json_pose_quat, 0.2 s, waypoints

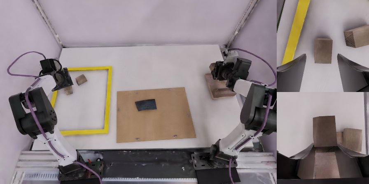R 448 -429 96, 87 4 -49, 4 -100 -1, 38. L 454 435 62, 58 18 -79, 31 -95 1, 63. Camera -98 30 856, 51 -1 -86, -7 -100 -3
{"right": {"position": [0.448, -0.429, 0.096], "rotation": [0.013, -0.863, -0.013, -0.505], "gripper": 0.038}, "left": {"position": [0.454, 0.435, 0.062], "rotation": [0.047, -0.935, -0.147, -0.318], "gripper": 0.063}}

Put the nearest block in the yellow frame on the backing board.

{"right": {"position": [0.447, -0.429, 0.093], "rotation": [0.013, -0.866, -0.013, -0.499], "gripper": 0.000}, "left": {"position": [0.456, 0.447, 0.071], "rotation": [0.058, -0.929, -0.161, -0.329], "gripper": 0.062}}
